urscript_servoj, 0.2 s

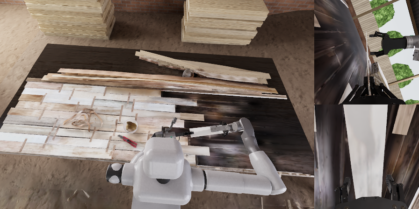R joints 110 91 -117 -103 -3 0 64, 393 -442 140, 30 6 -95, 93 19 31, 72. L joints -7 -4 31 -83 -66 44 -17, 356 -229 118, 21 -98 0, -30 -6 95, 3. Camera -95 41 1256, 51 1 -86, 7 -100 2
servoj([1.9182, 1.5963, -2.0436, -1.7896, -0.0457, -0.0008, 1.1207]) # right
rq_move(3) # right
servoj([-0.1172, -0.0773, 0.5458, -1.4420, -1.1436, 0.7612, -0.3038]) # left
rq_move(245) # left

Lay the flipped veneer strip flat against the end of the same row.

servoj([1.9137, 1.5894, -2.0482, -1.7837, -0.0431, 0.0087, 1.1205]) # right
rq_move(0) # right
rq_move(255) # left
